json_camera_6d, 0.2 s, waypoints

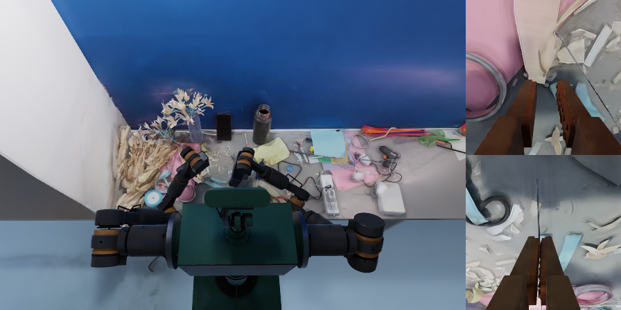R 5 110 1316, -20 43 88, -25 85 -47, 1. L -170 92 1315, 2 36 93, 79 -58 21, 12. Camera 1266, -1 -49 -87
{"right": {"position": [0.005, 0.110, 1.316], "rotation": [0.948, 0.312, 0.059, -0.249, 0.845, -0.472], "gripper": 0.001}, "left": {"position": [-0.170, 0.092, 1.315], "rotation": [-0.617, -0.727, 0.301, 0.787, -0.582, 0.207], "gripper": 0.012}}

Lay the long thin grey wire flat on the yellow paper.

{"right": {"position": [0.005, 0.110, 1.317], "rotation": [0.952, 0.298, 0.064, -0.234, 0.850, -0.472], "gripper": 0.000}, "left": {"position": [-0.188, 0.106, 1.312], "rotation": [-0.470, -0.827, 0.309, 0.882, -0.456, 0.120], "gripper": 0.012}}
